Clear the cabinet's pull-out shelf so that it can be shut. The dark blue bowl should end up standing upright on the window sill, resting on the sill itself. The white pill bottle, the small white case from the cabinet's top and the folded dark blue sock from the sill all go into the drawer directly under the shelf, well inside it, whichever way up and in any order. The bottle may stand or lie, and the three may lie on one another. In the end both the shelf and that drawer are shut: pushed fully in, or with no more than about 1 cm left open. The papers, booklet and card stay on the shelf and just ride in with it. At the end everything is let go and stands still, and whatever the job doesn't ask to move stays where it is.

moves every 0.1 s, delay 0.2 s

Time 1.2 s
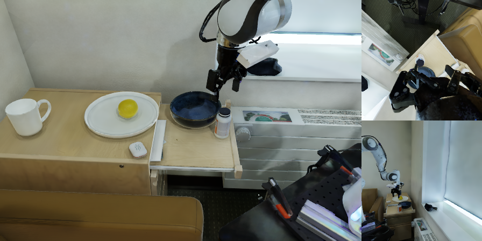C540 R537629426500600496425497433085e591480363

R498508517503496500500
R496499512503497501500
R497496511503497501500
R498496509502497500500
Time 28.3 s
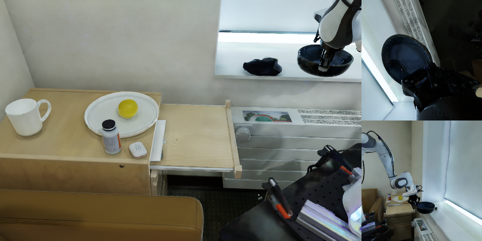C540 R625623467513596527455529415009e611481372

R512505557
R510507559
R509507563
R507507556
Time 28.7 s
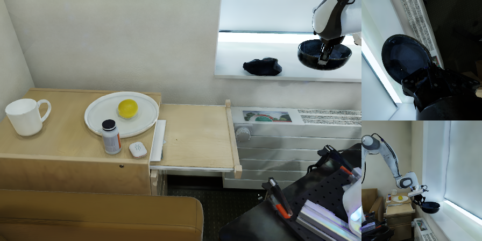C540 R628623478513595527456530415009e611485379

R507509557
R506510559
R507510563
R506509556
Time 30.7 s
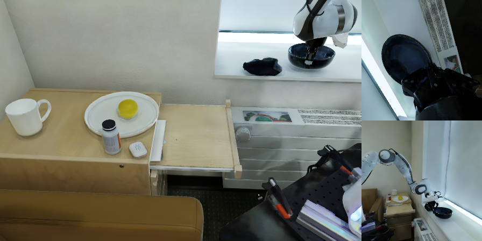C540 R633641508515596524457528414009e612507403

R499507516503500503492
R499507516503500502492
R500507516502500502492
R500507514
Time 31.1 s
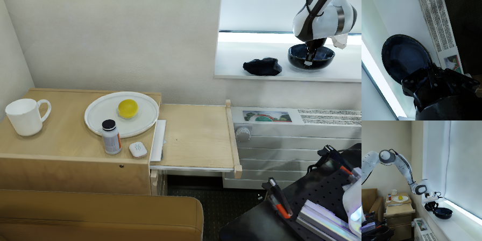C540 R632641508515596524457528414009e612508404

R500506510
R500504506
R500502502
R499501499
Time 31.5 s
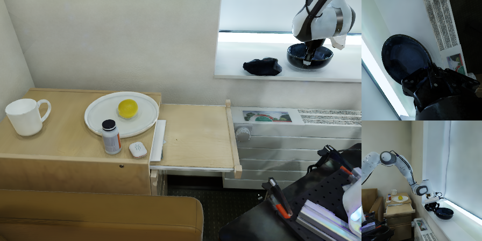C540 R633643512513596526456529415009e613510405

R499501497
R499501496
R499501496
R499501496
R499501496
R499501496
R499501496
R499501496
R499501496
R499501496
R499501496
R499501496
R499501496
R499501496
R499501496500500500532
R499500496500500500532
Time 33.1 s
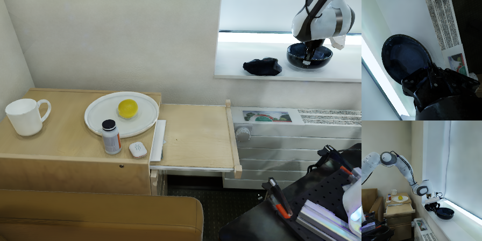C540 R633643513513596526456529415009e613511406

R499500497500500500531
R500497500500500500522
R501495503501500500512
R502495503
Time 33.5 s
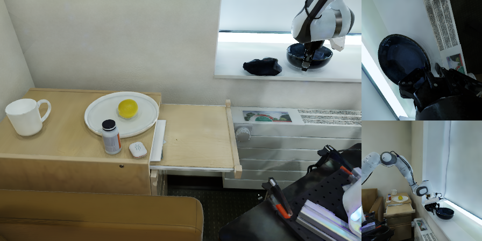C540 R632644511513596525457528414032e613511405

R502497502
R502499501
R502501500
R502502500
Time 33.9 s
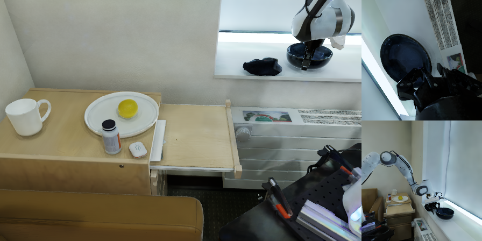C540 R632643512513596526457529415040e613510405

R502501500
R502501501
R502501501
hold
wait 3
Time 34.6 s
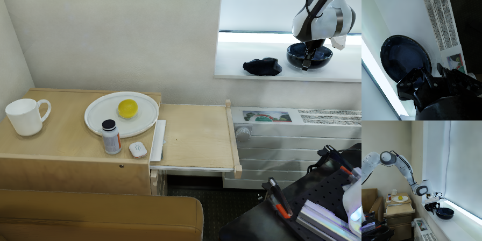C540 R633643511513596526457529415040e613510405

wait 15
R497484497
R495468492
R488460482498505504500
R481456469495509507500
R475469458491515512500
R472482452488519515500
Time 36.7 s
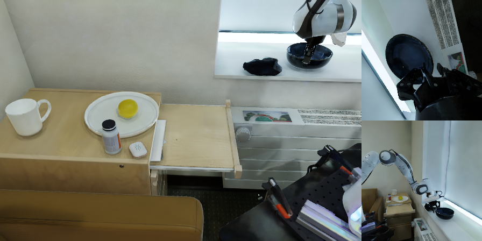C540 R631636512511596527454529416040e613507402

R472493450487521517500
R474500451487522517500
R475502452487523517500
R475501453487523517500
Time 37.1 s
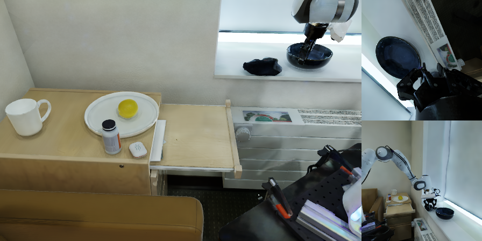C540 R623633503501598518439515422040e614501398

R473500454487523517500
R473498455487523517500
R472498455487522517500
R472497455487522517500
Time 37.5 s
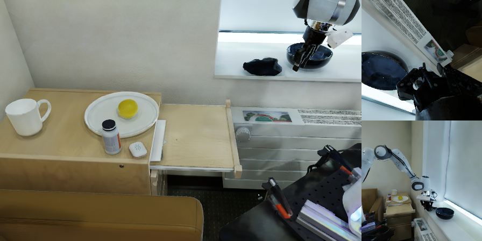C540 R615637492485598508422493438040e617499396

R472497455486522517500
R472497454486522517500
R472497455486522517500
R472497455487522517500
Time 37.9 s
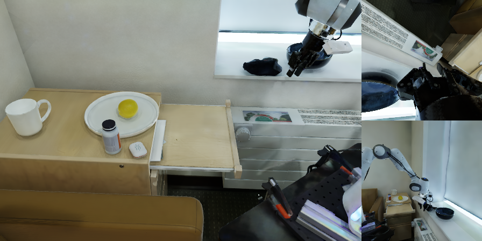C540 R608639483470595503415475454040e619498394

R472497455486522517500
R472496455486522517500
R469500456487519516500
R467505458488517515500
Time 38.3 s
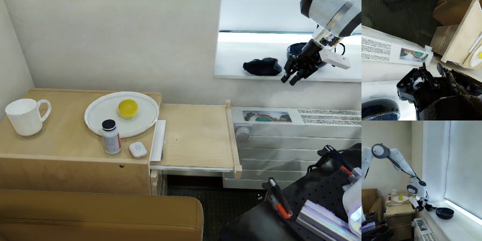C540 R599641472453588502414454479040e622497393

R468506462490514513500
R467513466493510511500
R468519471495506510500
R468526473496504508500
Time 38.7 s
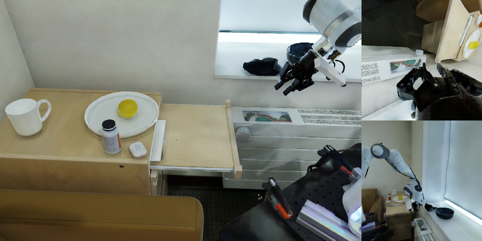C540 R590644463441581503419441497040e624497393

R476524480497503505500
R475527482498502504500
R474529483499501504500
R471532483499501504500
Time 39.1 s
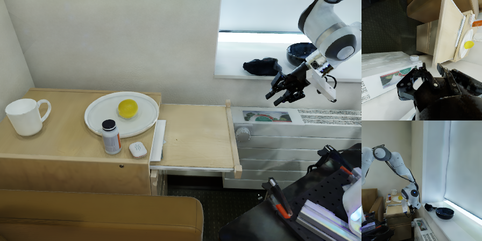C540 R581652456436577502423436502040e625501396

R476527486499500503500
R476529487499500503500
R475528490500500503500
R475528492500501503500
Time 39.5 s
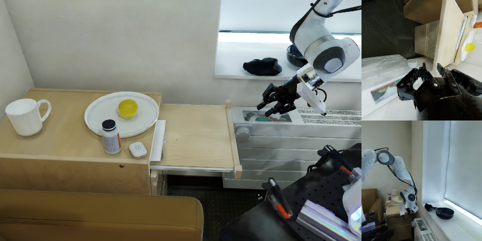C540 R574660451434575502425434503040e626507401

R476527493500501503500
R483520496
R486517498501500502500
R488514500
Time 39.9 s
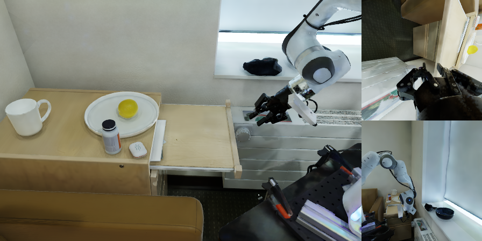C540 R568666448432573502427432503040e626513405

R489513500501501502500
R489512499
R491511499
R492509499
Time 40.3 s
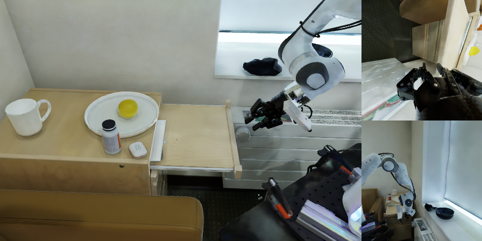C540 R564671446431572502428431502040e627518408

R492508500500500501500
R492508500
R493507500
R495506501
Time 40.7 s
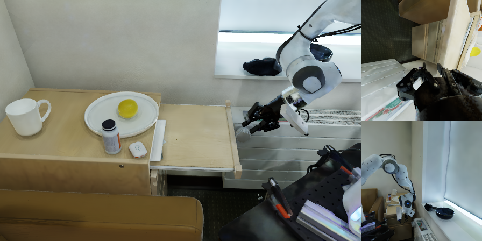C540 R562673445430571502429430502040e627520409

R497504501
R498502502
R498501502
R498501502
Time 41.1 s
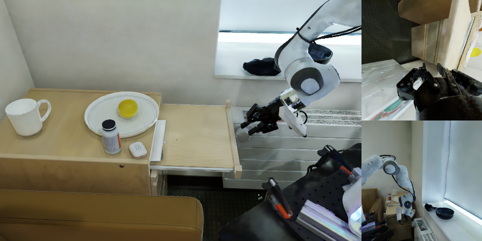C540 R561675445430571502429430502040e627522409

R498501501
hold
hold
R495501500500500501500
